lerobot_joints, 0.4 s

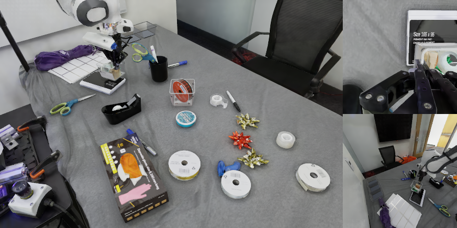R joints 12 29 4 -117 9 145 -19, 561 174 101, -6 11 -99, -42 90 12, 3. Camera 265 -721 615, 40 62 -67, 81 -58 -6
{"j1.pos": 11.6, "j2.pos": 28.7, "j3.pos": 3.7, "j4.pos": -117.4, "j5.pos": 8.7, "j6.pos": 144.6, "j7.pos": -18.5, "grip.pos": 4}

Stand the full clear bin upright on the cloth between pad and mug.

{"j1.pos": 6.1, "j2.pos": 24.1, "j3.pos": 2.9, "j4.pos": -124.3, "j5.pos": 9.6, "j6.pos": 146.1, "j7.pos": -25.6, "grip.pos": 0}
